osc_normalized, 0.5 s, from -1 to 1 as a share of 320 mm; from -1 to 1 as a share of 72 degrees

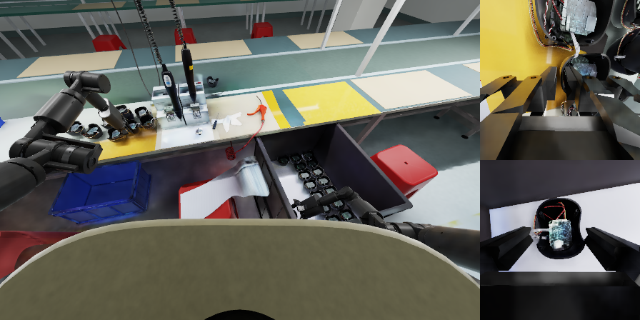R 422 -303 -326, -4 50 -86, 100 6 -1, 75. L 737 574 47, 29 11 -95, 87 38 31, 12. Base. Camera 117 0 645, 59 0 -81, 0 -100 0

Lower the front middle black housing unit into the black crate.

[0.012, -0.036, 0.055, -0.002, -0.005, -0.002, -1.00, 0.000, 0.001, -0.001, 0.000, 0.000, 0.000, 1.00, 0.000, 0.000, 0.000]
